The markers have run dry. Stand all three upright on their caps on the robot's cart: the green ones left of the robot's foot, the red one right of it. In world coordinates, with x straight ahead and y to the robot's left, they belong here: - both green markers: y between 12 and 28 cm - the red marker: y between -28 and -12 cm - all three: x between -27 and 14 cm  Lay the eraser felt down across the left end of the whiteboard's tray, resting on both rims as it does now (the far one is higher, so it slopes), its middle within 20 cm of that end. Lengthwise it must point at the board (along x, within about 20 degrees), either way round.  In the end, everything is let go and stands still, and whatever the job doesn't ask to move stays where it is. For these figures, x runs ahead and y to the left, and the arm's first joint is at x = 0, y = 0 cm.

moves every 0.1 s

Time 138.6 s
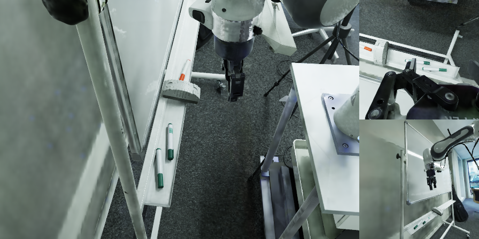C550 R531629377507599514509514401087e638533402

R495511505498508501460
R490523509496516501460
R484534513493523502460
R481540515492527502460
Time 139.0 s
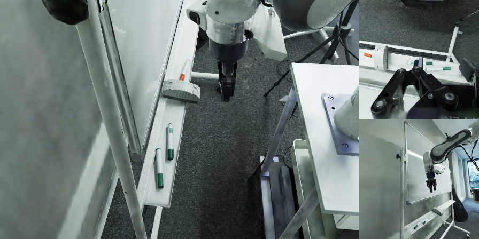C550 R529634380508599510495511401061e635534403

R480542516491529503463
R480541515492529503473
R481540514492529503482
R481539513492529503492
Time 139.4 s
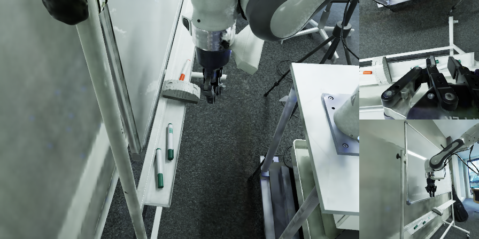C550 R523646385507600500467503405028e628535405

R481539513492530503500
R481540513492530503500
R481540514492530503500
R481540514492530503500
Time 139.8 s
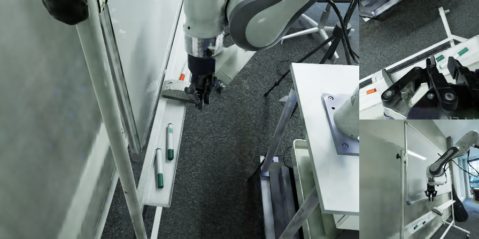C550 R517658389504599491442494419028e620537406

R481540515492529503500
R481540515492529502500
R480540515492529502500
R480540516492530502500
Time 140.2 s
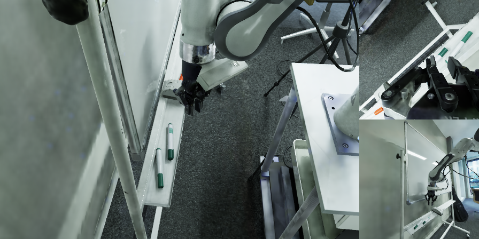C550 R512670393498598482422487439028e612540409

R479541516492530503500
R480541516492530503500
R480541517493530502500
R480541517493529502500
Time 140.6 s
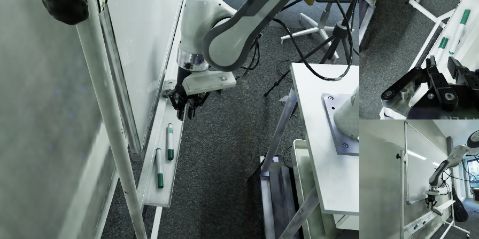C550 R507681398490597476408482465028e603545411

R480541515493527502500
R479539512494524502500
R480533508494520502500
R481528504496515501500
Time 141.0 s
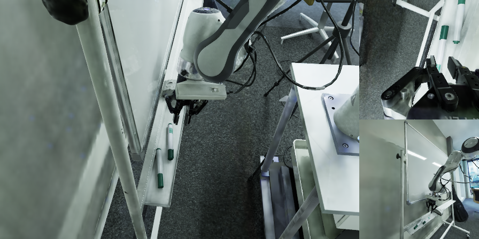C550 R503693402483595475403479487028e595550414

R483524501496510501500
R484520500497507501500
R486516499498506501500
R487513499498505502500
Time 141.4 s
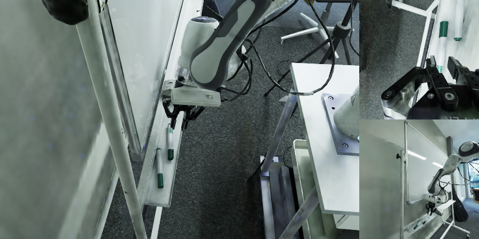C550 R501699403482595474402479493028e590554415

R489511499498504502500
R490510499498504501500
R490510500499503501500
R490510500499503501500
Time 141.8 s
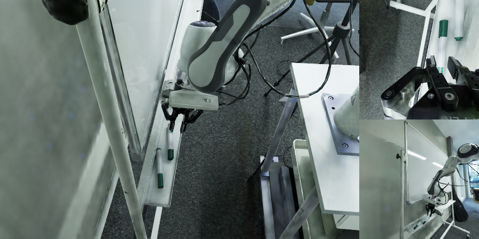C550 R500702402481595474402479495028e588557416

R491509500499502502500
R492506499
R493503499
R493501500
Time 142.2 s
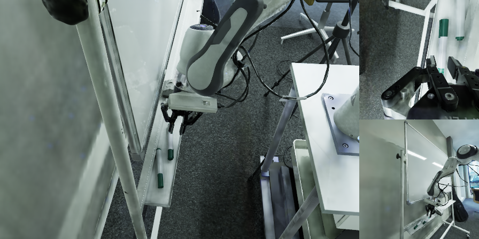C550 R500703402481595474402479496028e587558416

R493500500
R493500500
R495501500
R497501500
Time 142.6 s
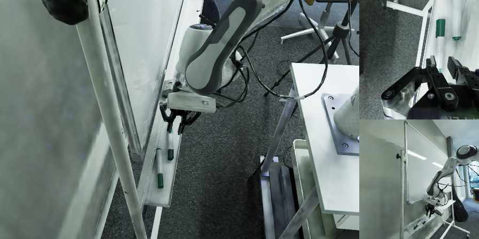C550 R498703402479594473403478497028e587558417

hold
hold
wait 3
R498504500
R497509500500498501500
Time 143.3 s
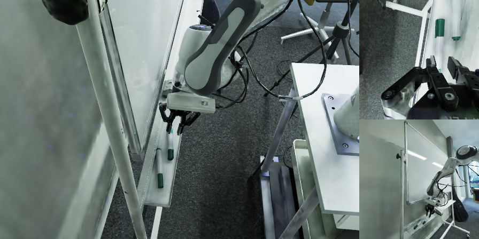C550 R498704402479594473403477497028e586559417

R496513500
R496515500
R496515500
R495513500
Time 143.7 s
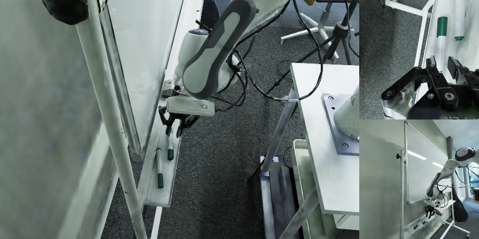C550 R497708402479594473403477495028e584562418

R495512499
R495511499
R496508500
R497507500
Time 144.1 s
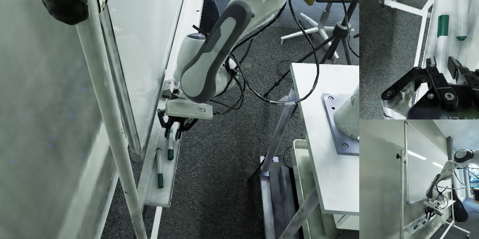C550 R496711402479594473403477495028e582564419

R497506500
R498505500
R498505500
R498505500
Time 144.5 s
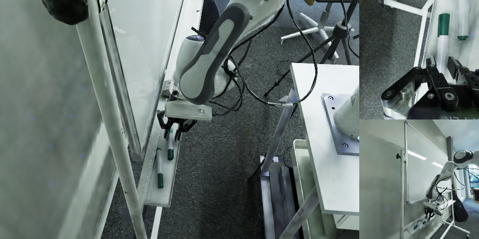C550 R496712402479594473403477495028e581565419

R498505500
R498504500
R499503500
hold
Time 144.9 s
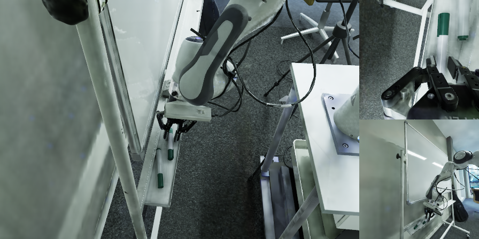C550 R495713402479594473403476495028e580566419

hold
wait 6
R500502500500500500471
R500502500500500500471
R500502500500500500473
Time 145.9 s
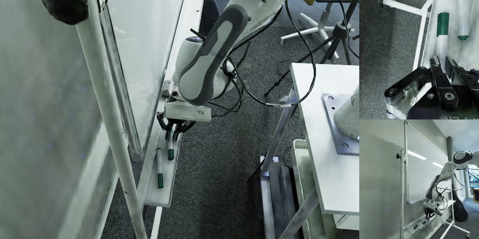C550 R495713402478594473403476495016e580566419

R501498500500500500483
R501498500500500500483
R501498500500500500483
R501498500
R501498500
R501498500
R501498500
R501498500
R501498500
R501498500
R501498500
R501498500
R501498500
R501498500
R501498500
R501498500
R501498500
R501498500
R501498500
R501498500
R501498500
R501498500
R502499500
R502499500
R502500500
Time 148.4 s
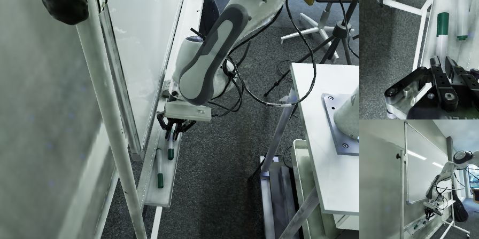C550 R495712402478594473403476495016e581566419

hold
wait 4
R499494500
R498488500
R500479500502500500490
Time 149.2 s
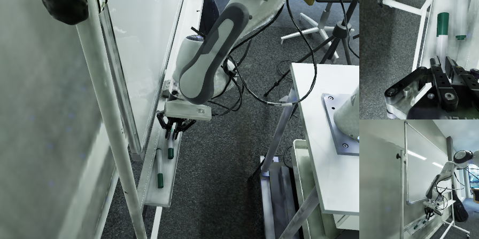C550 R495711402478594473403475495016e582565418

R502472499504500499490
R511461498509499498490
R518453495514499497490
R530455488518499496490
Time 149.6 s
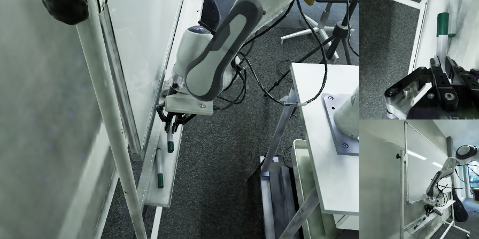C550 R495701403477596482404475492016e587558411

R539460482520499496490
R539471481517500496490
R542478481518500497490
R543482483519500498490
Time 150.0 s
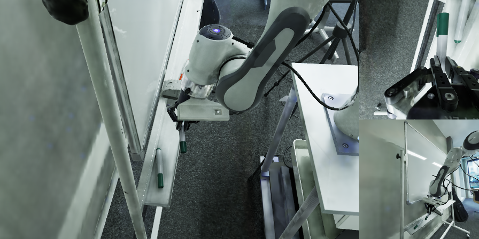C550 R506692397479598500403479485016e598549396

R538486487518500498490
R539485484518500499490
R540484483519500499490
R537484485518500499490
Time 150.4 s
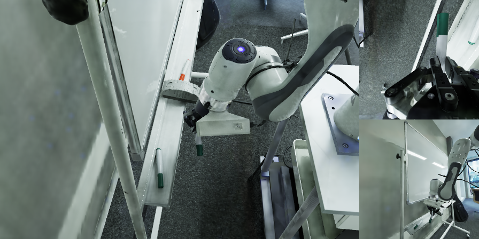C550 R518689393480596518403483481016e609546385

R538483484518501499490
R538482484519501499490
R535481486519501500490
R535480486519500501490
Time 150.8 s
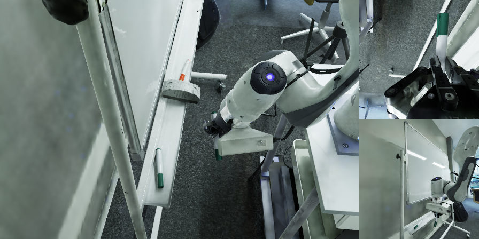C550 R531687388482592535403489478016e621543378

R535479486519500501490
R534478487519500501490
R534477486518501502490
R533476486518501502490
